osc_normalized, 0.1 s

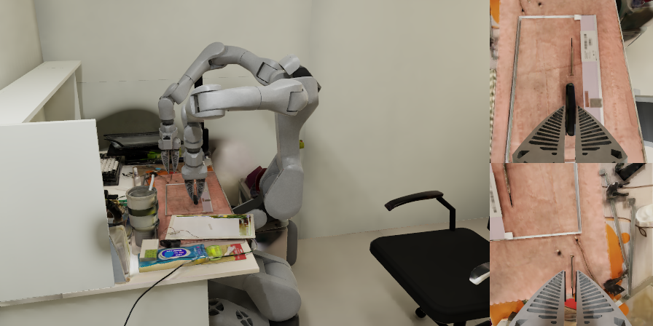R 238 -311 44, 0 -9 -100, 100 -1 0, 18. L 118 -18 32, 1 -26 -96, -100 -6 0, 15. Base. Camera 59 1697 805, -8 -94 -34, -100 9 0

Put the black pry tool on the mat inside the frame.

[0.000, 0.000, 0.000, 0.000, 0.000, 0.000, 0.68, 0.002, 0.005, -0.008, 0.000, 0.000, 0.000, 1.00, 0.000, 0.000, 0.000]
